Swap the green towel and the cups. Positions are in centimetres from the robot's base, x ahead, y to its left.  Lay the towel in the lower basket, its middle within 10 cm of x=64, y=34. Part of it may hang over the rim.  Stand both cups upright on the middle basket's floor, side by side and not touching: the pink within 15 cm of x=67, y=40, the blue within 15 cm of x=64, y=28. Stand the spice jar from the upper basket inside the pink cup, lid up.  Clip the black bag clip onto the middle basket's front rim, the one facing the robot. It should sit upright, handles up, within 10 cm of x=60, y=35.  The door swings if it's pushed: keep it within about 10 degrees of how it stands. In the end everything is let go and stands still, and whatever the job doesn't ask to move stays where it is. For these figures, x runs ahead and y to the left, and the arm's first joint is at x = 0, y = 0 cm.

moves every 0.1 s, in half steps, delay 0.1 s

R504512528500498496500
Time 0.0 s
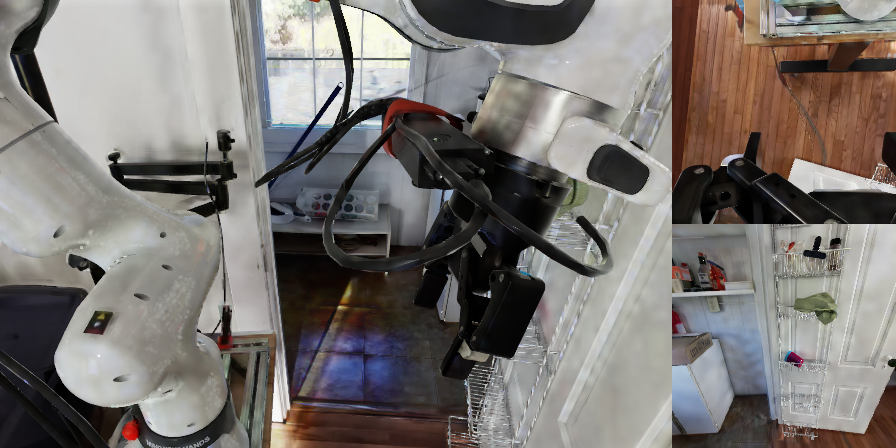C532 R520573314470594485495514599088e423502340

R509522555497498492500
R515532581497496488500
R512528571497498488500
R508528574497500486500
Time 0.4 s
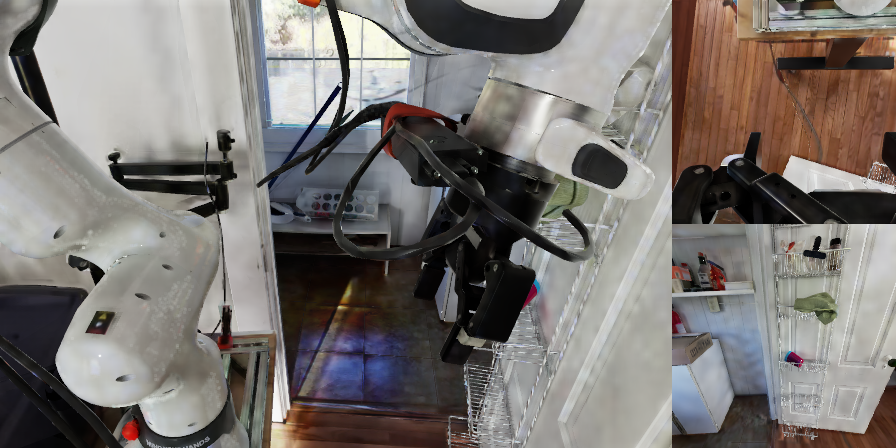C532 R522577322472595483493515599088e422503340

R508530576497500486500
R511534585497500484500
R508528570497500486500
R508528572497500486500
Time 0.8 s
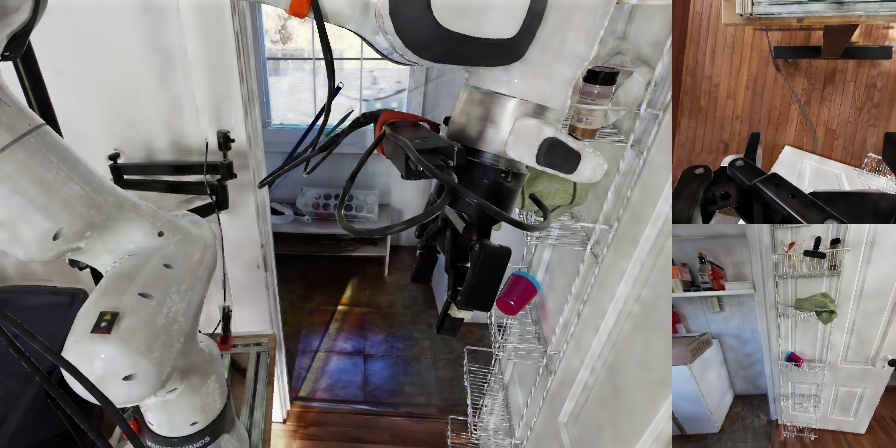C532 R524582334477595481491517598088e421503340

R510530573499500484500
R511534583498500482500
R508528568497500486500
R506528570497500486500
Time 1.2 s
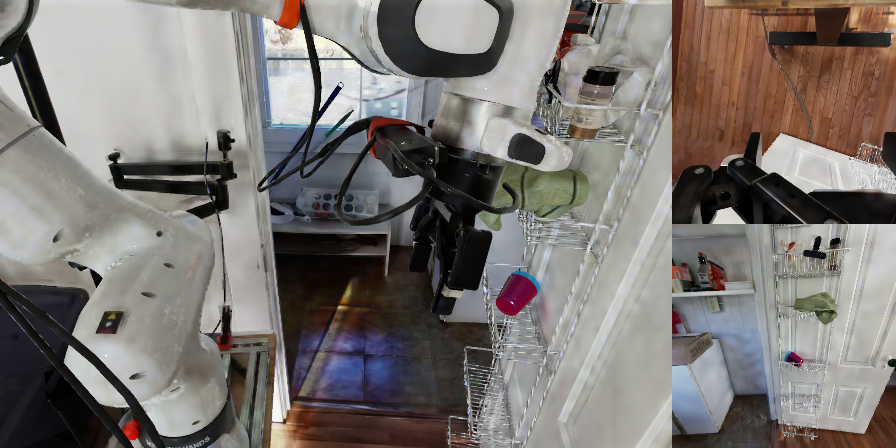C532 R525586344482596480491519598088e420503340

R510530575499500484500
R513532585499500484500
R510526567499502486500
R510530569497502488500
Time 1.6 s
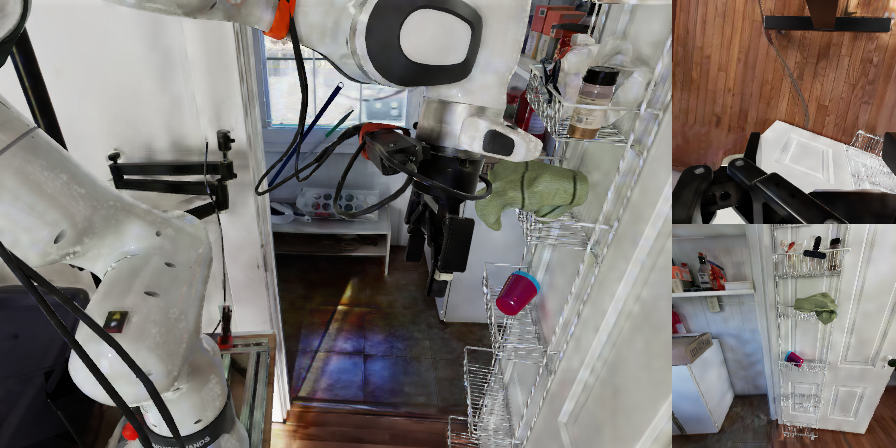C532 R527590355488597478490521597088e420503341

R514532575499502488500
R519538587499500486500
R516532571499500490500
R516534571497500488500
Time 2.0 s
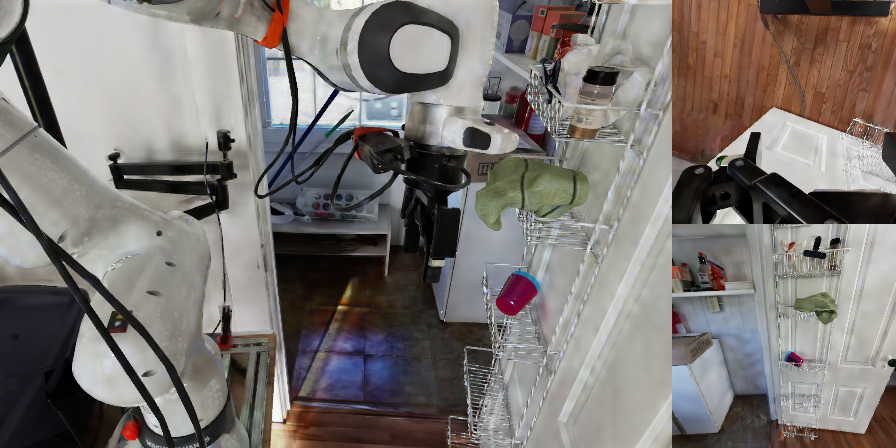C532 R529594366494597477490522597088e422503342

R520536575499500488500
R523540584499500486500
R516532569499500490500
R518534571499500490500
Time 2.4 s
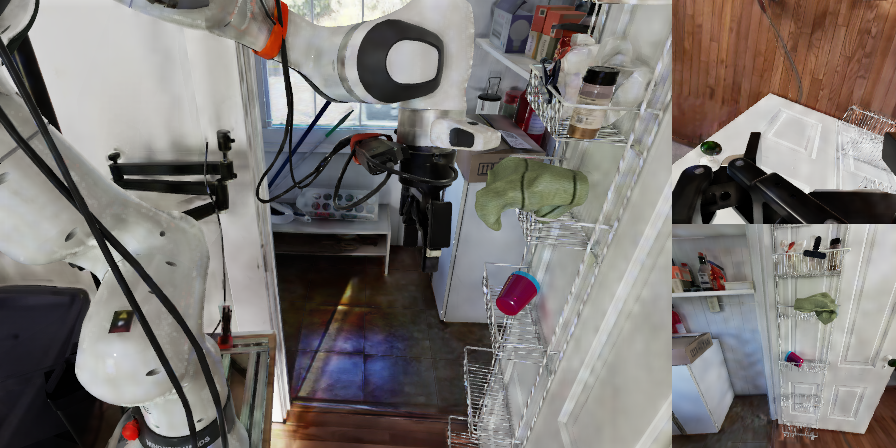C532 R531599376500597475489524596088e426502344

R524534574499500488500
R531538584497500486500
R526528566497500488500
R532530568497498488500
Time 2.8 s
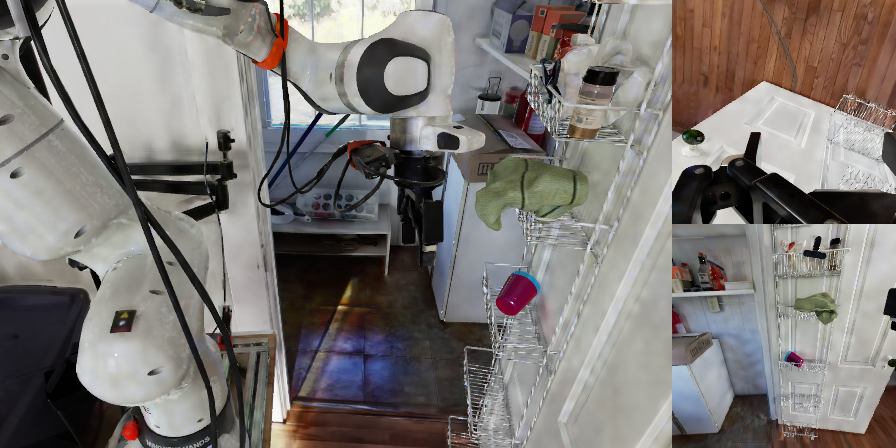C532 R533604386505597475489526596088e431500346

R538530571497498486500
R543534581495498484500
R534528565495498488500
R538532567497498488500
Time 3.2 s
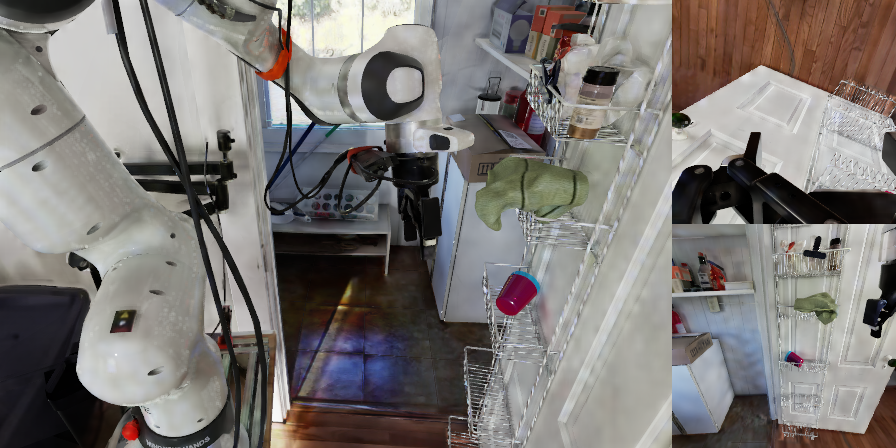C532 R536609396512596473488528595088e438500349

R544534568497498486500
R551540576496498482500
R541532561499500488500
R546536564499500488500
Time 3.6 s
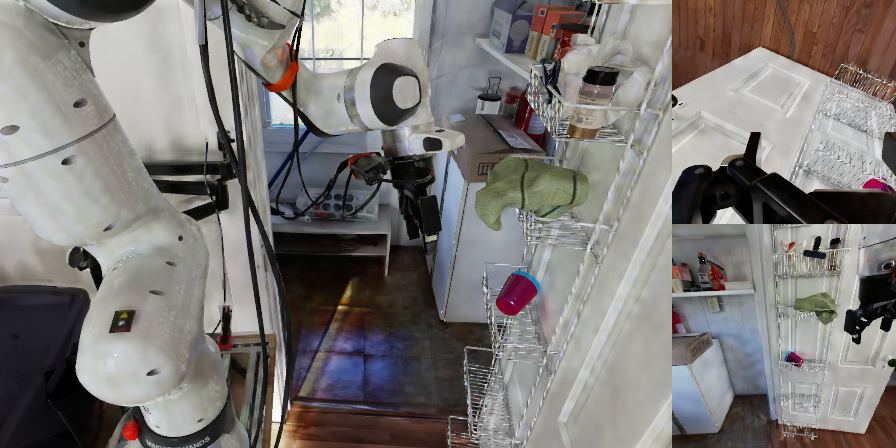C532 R540614405519594471488531594088e448499351

R552536566499498486500
R559542575496498482500
R546536562499498488500
R550540566501498488500
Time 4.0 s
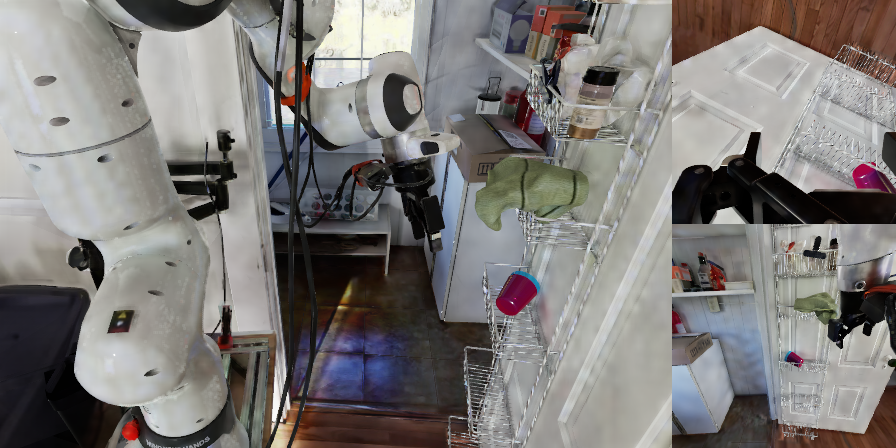C532 R546619413527591469488535593088e459501354

R558542565501498486500
R564546573498496482500
R547540562501498488500
R548544566499498488500
